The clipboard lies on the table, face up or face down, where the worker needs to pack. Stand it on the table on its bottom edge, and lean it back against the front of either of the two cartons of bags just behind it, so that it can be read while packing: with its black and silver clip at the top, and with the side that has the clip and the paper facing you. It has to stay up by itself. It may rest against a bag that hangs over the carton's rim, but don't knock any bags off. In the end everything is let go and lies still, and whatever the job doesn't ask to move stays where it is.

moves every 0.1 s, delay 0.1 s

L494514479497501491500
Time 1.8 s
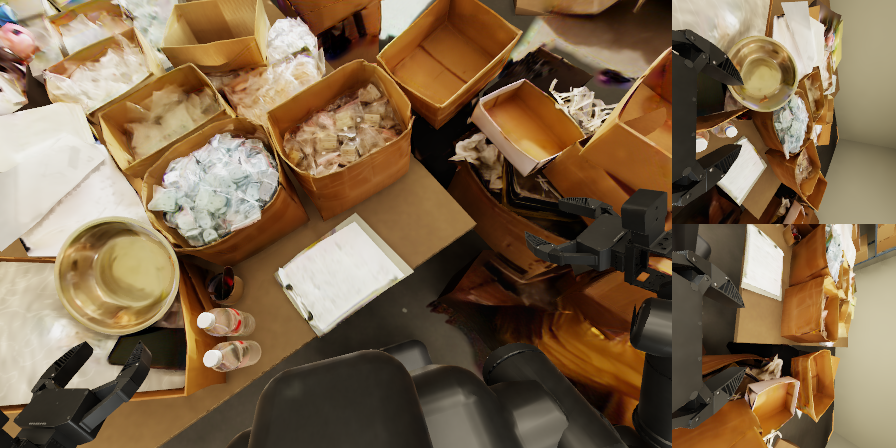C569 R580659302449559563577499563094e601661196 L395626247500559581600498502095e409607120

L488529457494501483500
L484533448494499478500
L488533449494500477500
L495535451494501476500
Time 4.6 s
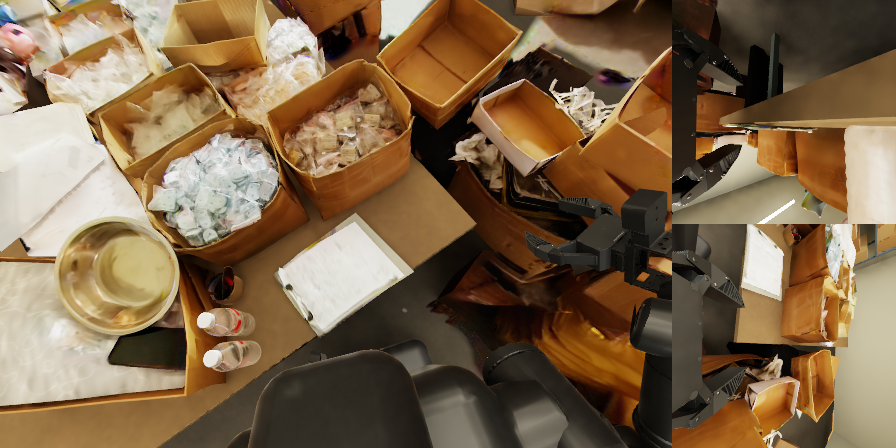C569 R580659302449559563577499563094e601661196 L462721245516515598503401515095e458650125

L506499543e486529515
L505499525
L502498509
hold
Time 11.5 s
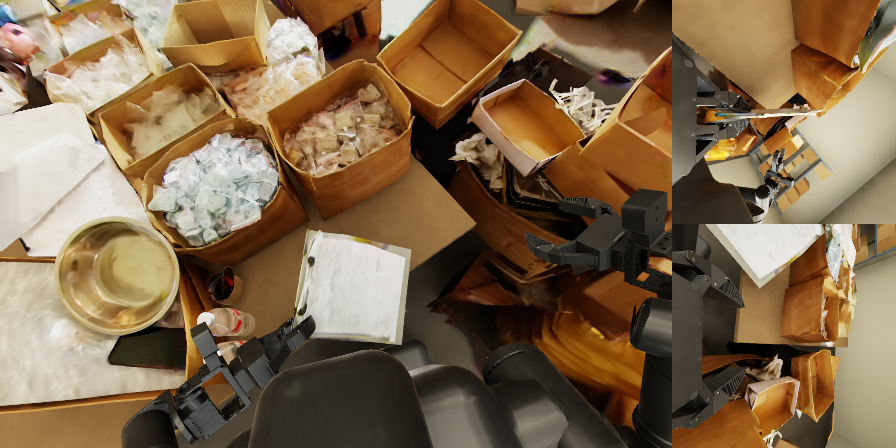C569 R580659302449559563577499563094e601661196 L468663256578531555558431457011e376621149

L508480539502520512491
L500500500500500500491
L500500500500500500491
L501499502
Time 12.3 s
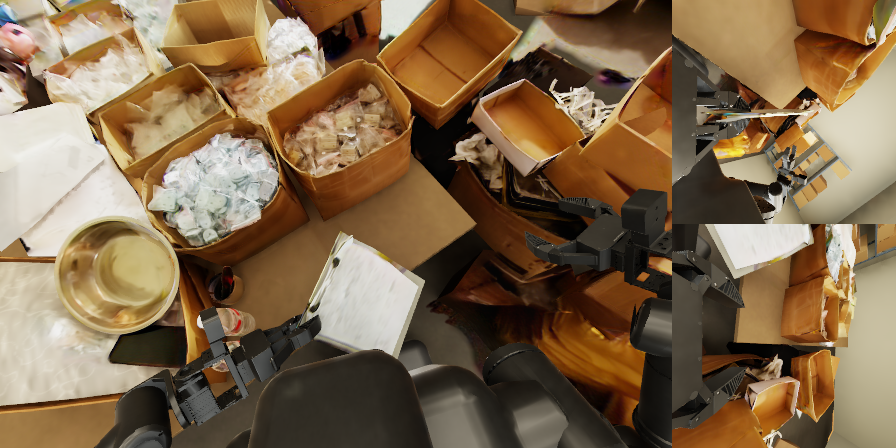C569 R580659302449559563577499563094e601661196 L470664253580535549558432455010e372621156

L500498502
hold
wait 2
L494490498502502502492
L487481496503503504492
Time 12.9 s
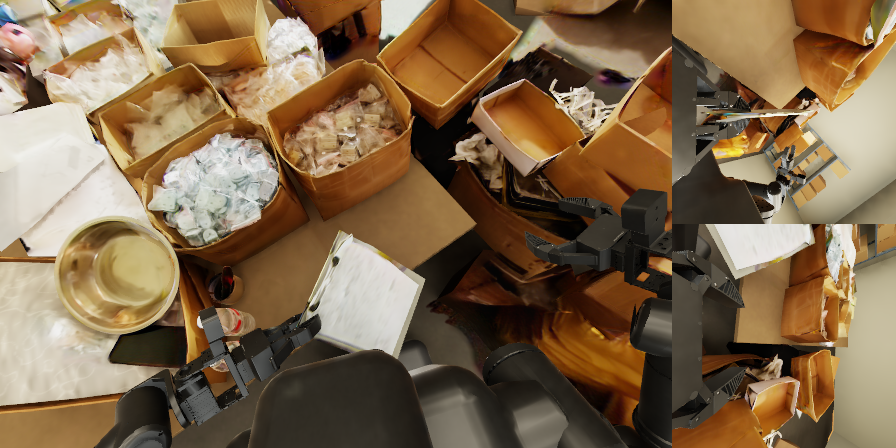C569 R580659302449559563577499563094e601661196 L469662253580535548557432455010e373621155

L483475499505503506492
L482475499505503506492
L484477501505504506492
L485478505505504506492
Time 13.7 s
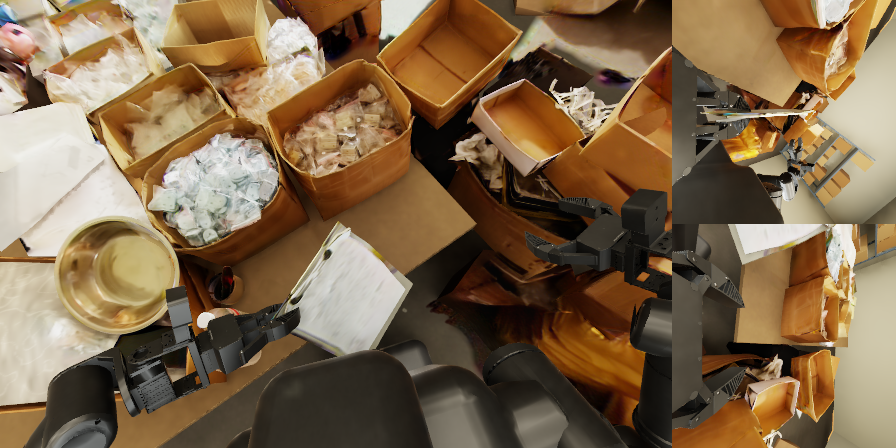C569 R580659302449559563577499563094e601661196 L464646260583544535556444439010e368615169

L504493525500506504492
L504493525500505504492
L507493530500507505492
L506493527501505504492
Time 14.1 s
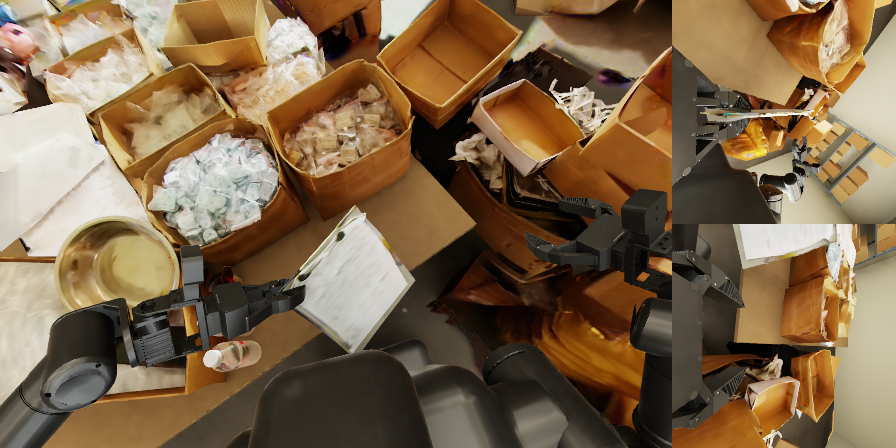C569 R580659302449559563577499563094e601661196 L467644269583549527553446435010e365609188

L505494527501504504492
L508495531501505505492
L507495528502504504492
L507497529503504504492
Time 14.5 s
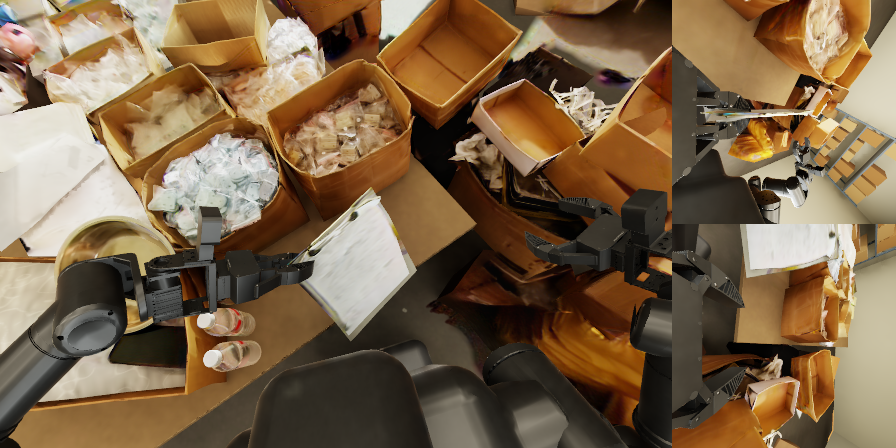C569 R580659302449559563577499563094e601661196 L471643279582553522551450430010e367603205

L509498533504504506492
L508497530503503505492
L508499529504502505492e513496531
L509501533505502506492e515497533
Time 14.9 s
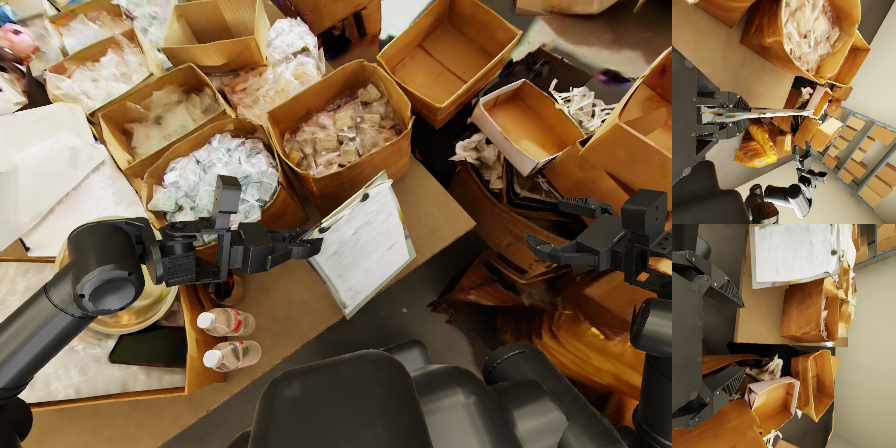C569 R580659302449559563577499563094e601661196 L475643290579557521551457425010e372599218

L510500532505502505492
L510499532505502505492
L511500535505502506492
L511500532505502506492
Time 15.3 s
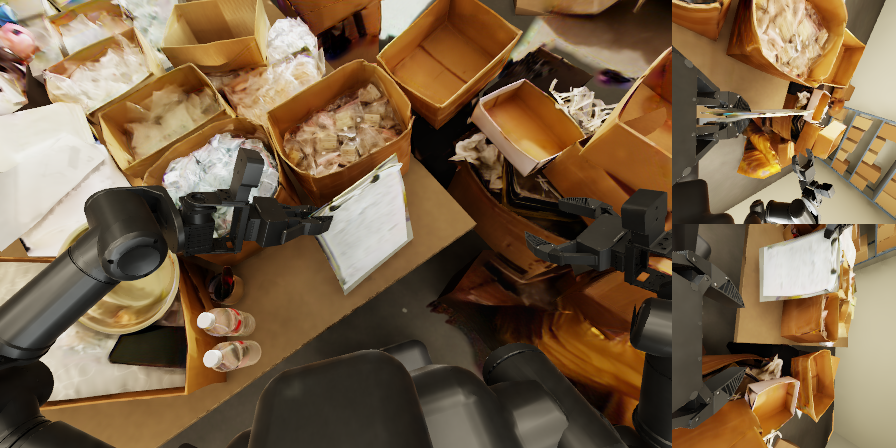C569 R580659302449559563577499563094e601661196 L480644303576562521550466421010e379597230

L510499532505502506492
L510500535505502506492
L509500533505501506492
L508500531505501506492
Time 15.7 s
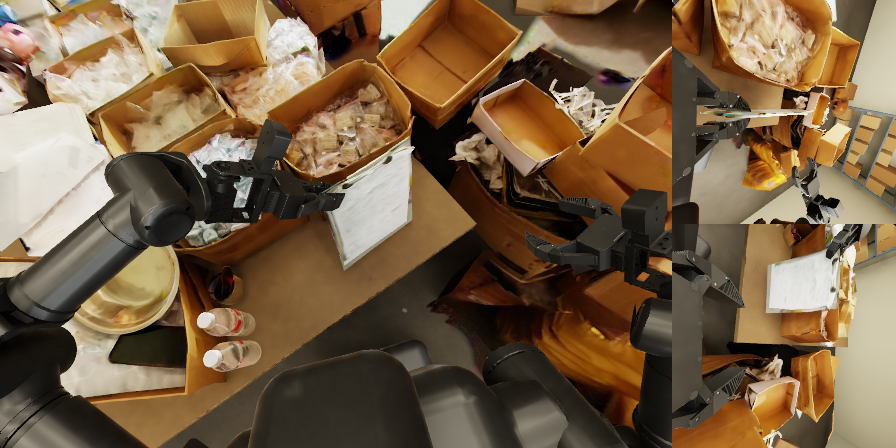C569 R580659302449559563577499563094e601661196 L485644315571566523550475417010e388594240

L508500530505502505492
L507499527505501504492
L504499521504500503492
L503500517503500503492
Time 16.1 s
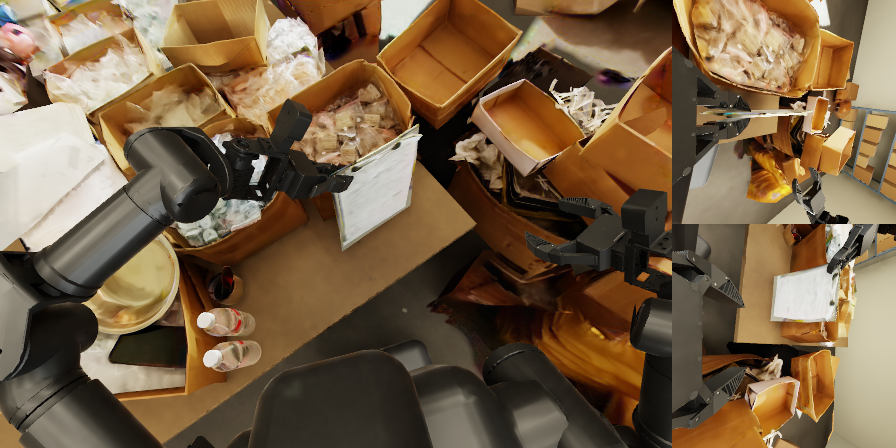C569 R580659302449559563577499563094e601661196 L489645324568569524549482414010e395593246

L503502515502500502492
L502502513502500502492
L500502511
L499501508
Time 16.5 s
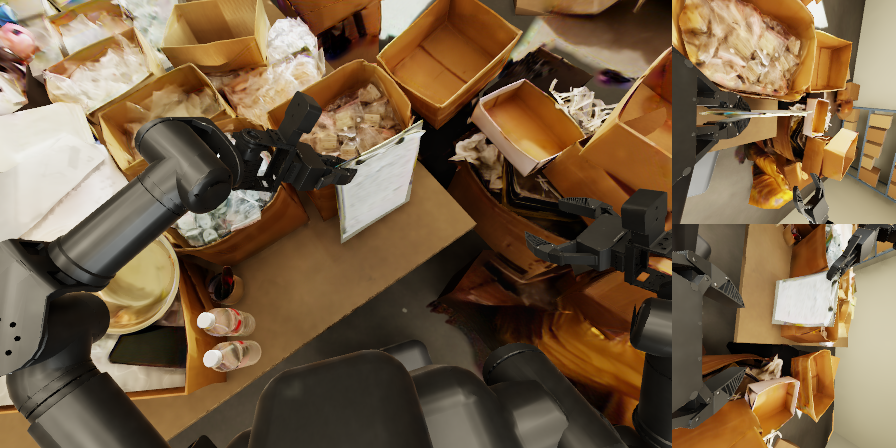C569 R580659302449559563577499563094e601661196 L490647328566571525548485414010e399592249

L499502505
L498503504502499501492
L498505503
L498505503
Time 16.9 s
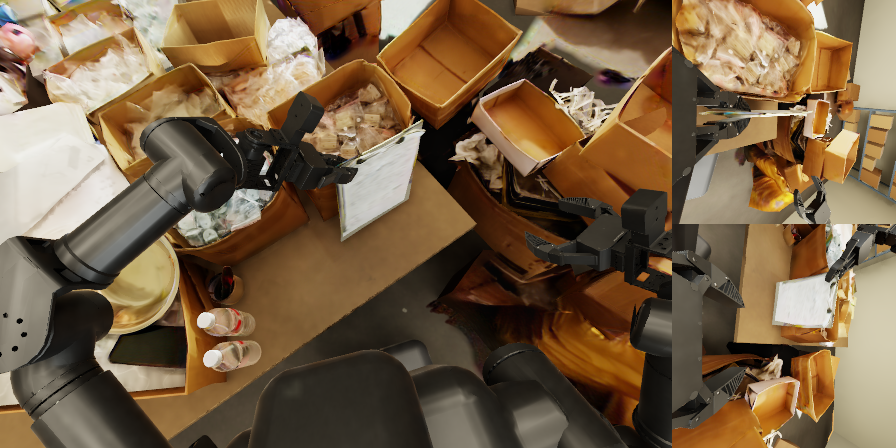C569 R580659302449559563577499563094e601661196 L491648328566571526548486413010e400593249

L497505503
L496503503
L496502503
L496502503
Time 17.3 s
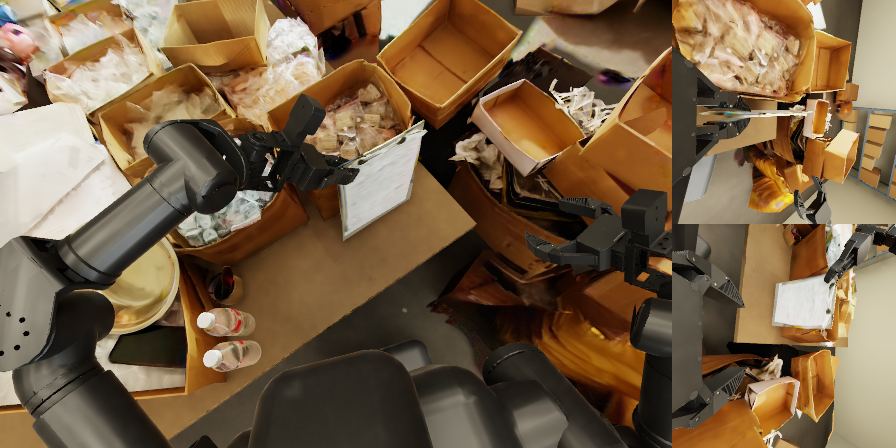C569 R580659302449559563577499563094e601661196 L491649329566570526548487413010e399593249

L496502503
L496502503
L496502502
L497502501
L498501501
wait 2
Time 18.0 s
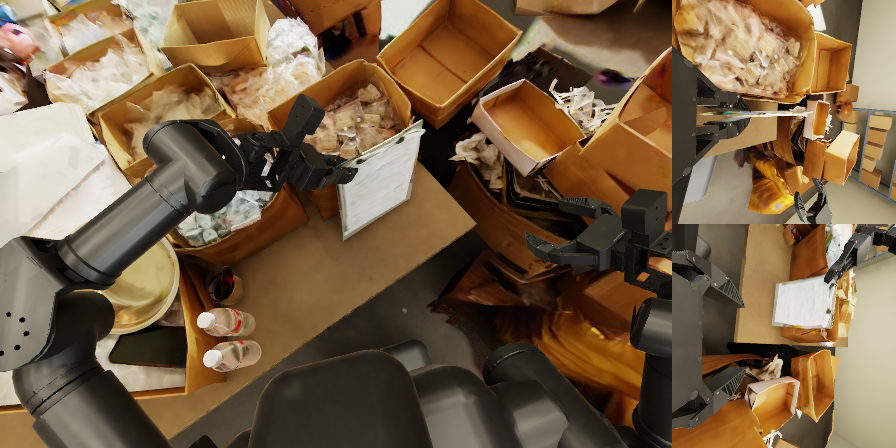C569 R580659302449559563577499563094e601661196 L490649329566570527549487414010e399594249

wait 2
L499503499500500500514
L499506498500500500512
L500505498499501500523
L501503498499501500517
L497496499500501500514
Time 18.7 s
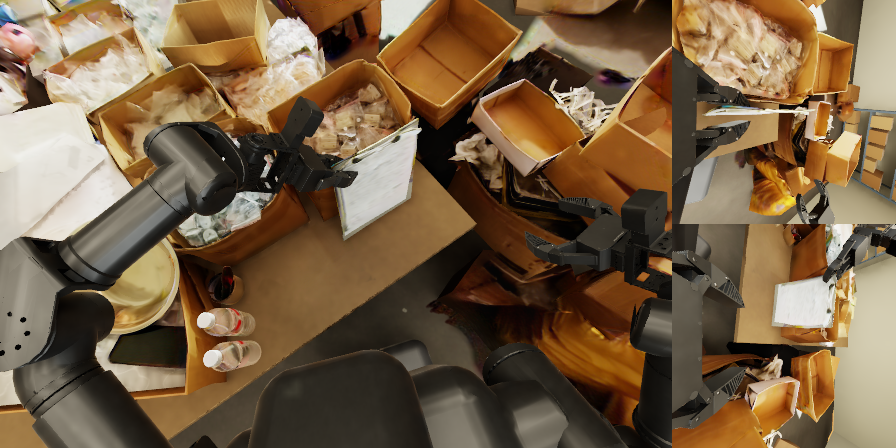C569 R580659302449559563577499563094e601661196 L489650329566571526549487414032e399594249

L494491498500501501507
L489485498501500501500
L487481499
L486480498502500501500
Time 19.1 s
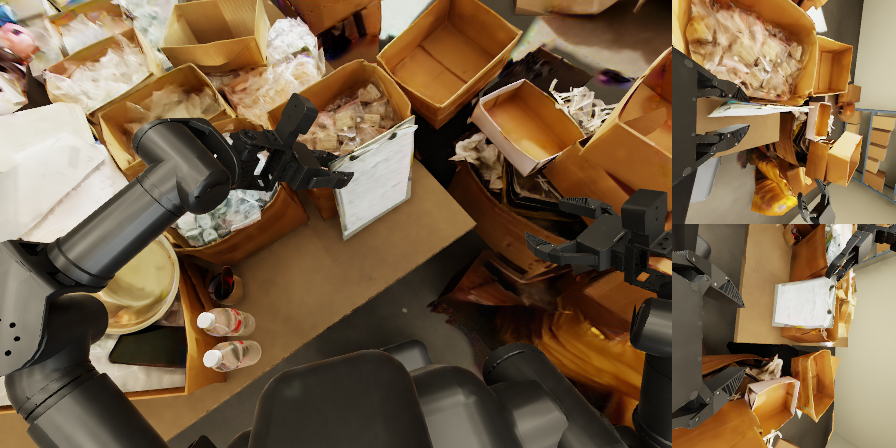C569 R580659302449559563577499563094e601661196 L484646329564572527549489414037e397591247

L487480499
L490480495503501501500
L492482492504501502500
L503484478508501504532
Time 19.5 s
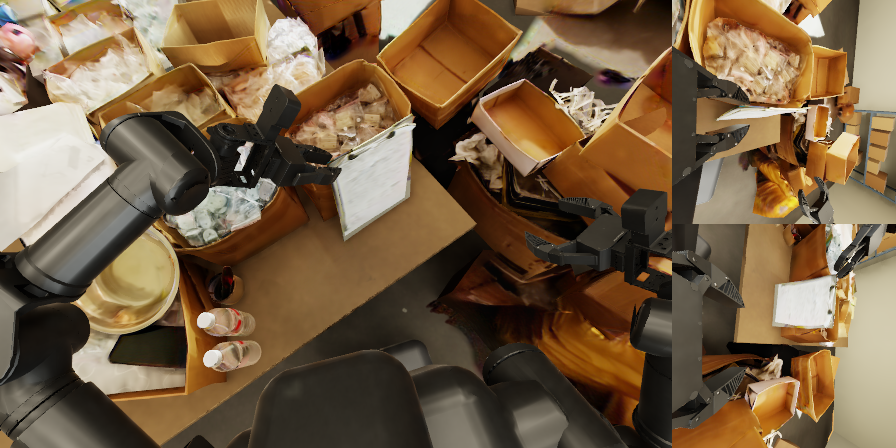C569 R580659302449559563577499563094e601661196 L480640327563572529549493413037e394588243

L511485468511500505532
L518486458511502506540
L518487457511502506536
L513492472507502504526
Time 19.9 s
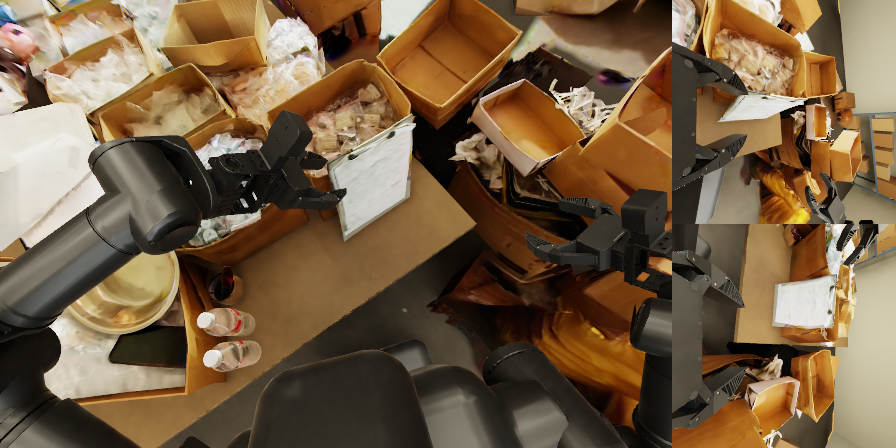C569 R580659302449559563577499563094e601661196 L485635314556571542550511414081e389585237

L505496488502502501514
L501498498500500500505
hold
L501499499
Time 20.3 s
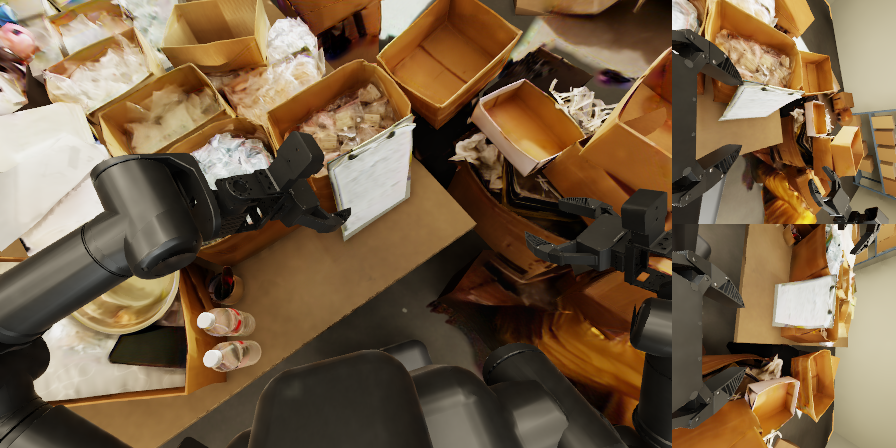C569 R580659302449559563577499563094e601661196 L486635312556571543549513414096e388584235

L502499499
L501499499
hold
hold
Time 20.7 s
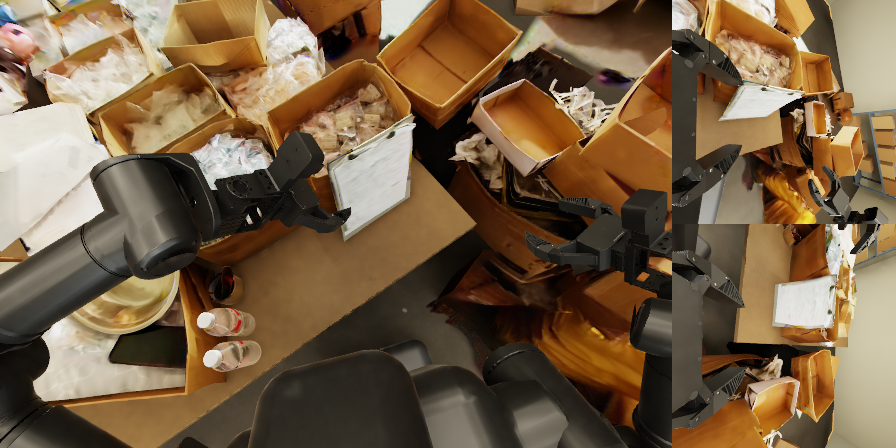C569 R580659302449559563577499563094e601661196 L486634312556571542549513414096e388584235

hold
hold
hold
hold
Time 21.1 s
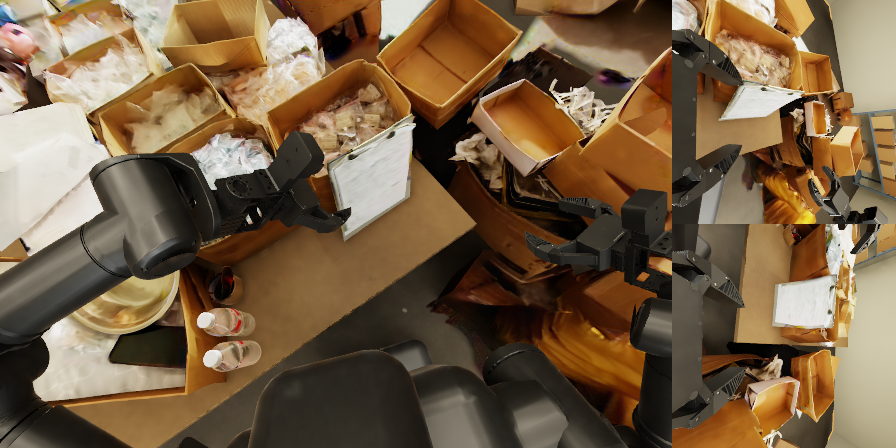C569 R580659302449559563577499563094e601661196 L486634312556571542549513414096e388584235

hold
hold
hold
hold
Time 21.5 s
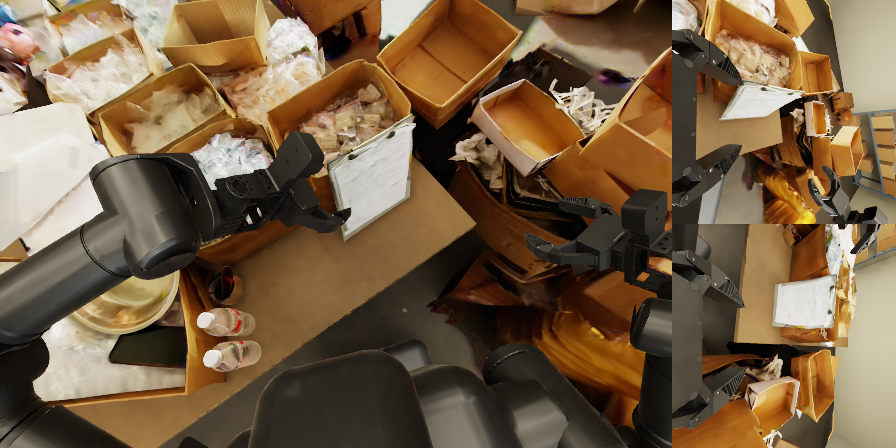C569 R580659302449559563577499563094e601661196 L486634312556571542549513414096e388584235

done
